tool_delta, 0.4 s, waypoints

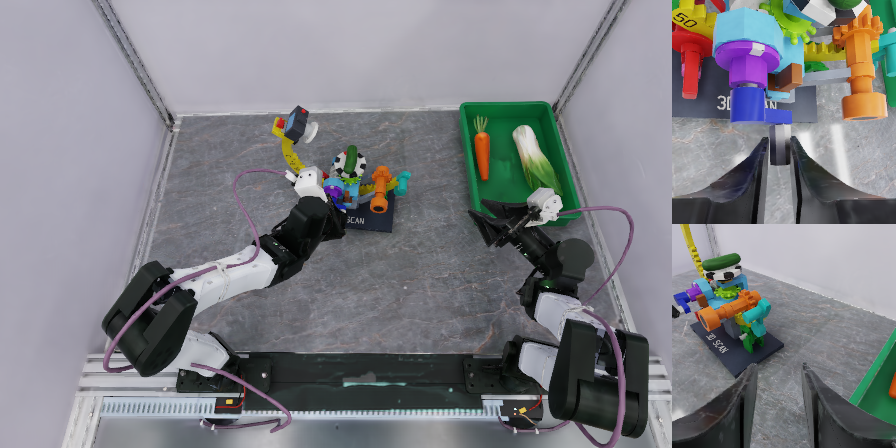R 262 746 441, -63 -15 76, 77 0 64, 33. L -26 824 472, 35 45 82, 88 -45 -13, 15. Camera 948, -4 88 48, 100 4 0

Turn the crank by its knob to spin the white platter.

R500500500500500500499 L488489504501499498485
